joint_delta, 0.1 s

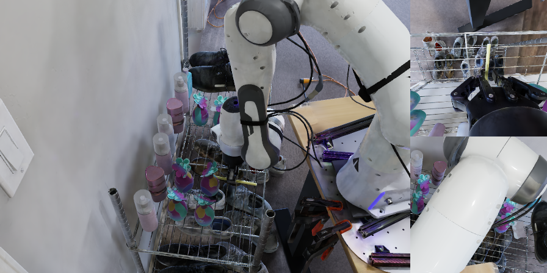R joints -35 56 -2 -138 -17 193 -3, 304 -201 -193, -2 3 -100, 27 96 3, 29. Camera 448 477 856, -5 -64 -77, -100 8 -1

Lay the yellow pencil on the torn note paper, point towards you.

R519517491514516518512501
